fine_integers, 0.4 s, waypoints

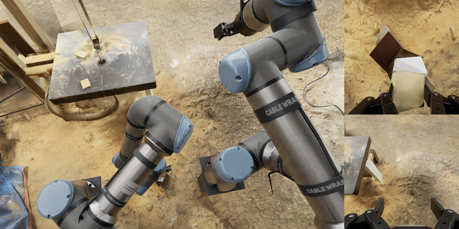R 380 -350 924, 47 1 -88, 0 -100 -1, 87. L 97 -20 169, 1 4 -100, 9 -100 -4, 53. Camera -88 -70 1455, 39 -7 -92, -18 -98 0
37959,-35019,92447,-30362,-5,-7501,8725,9713,-1984,16889,-30949,-1377,-128,5340

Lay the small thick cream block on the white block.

37960,-35017,92449,-30361,-7,-7501,8734,9764,-1848,15022,-30957,-1404,-135,7164
